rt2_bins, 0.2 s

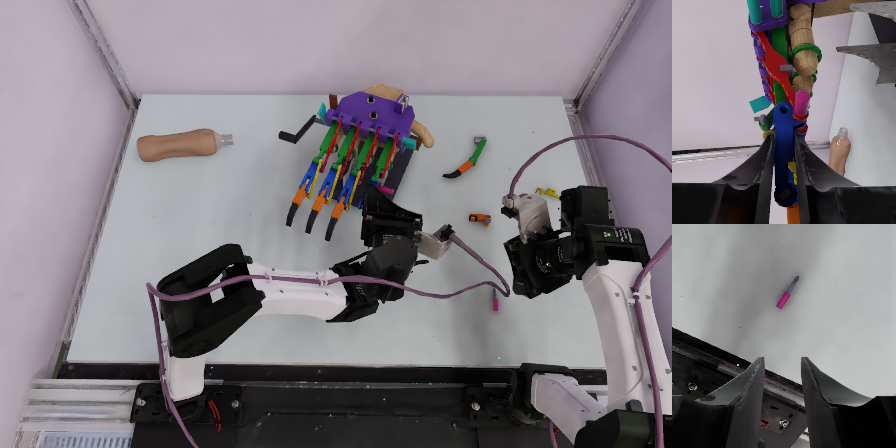R 186 -297 149, 35 22 -91, 47 -88 -3, 28. L 328 -32 214, 99 -11 -6, -6 2 -100, 14. Camera -174 18 958, 51 2 -86, 2 -100 -1

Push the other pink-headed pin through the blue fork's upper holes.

0 116 136 100 127 123 98 171 128 128 128 128 128 128 255
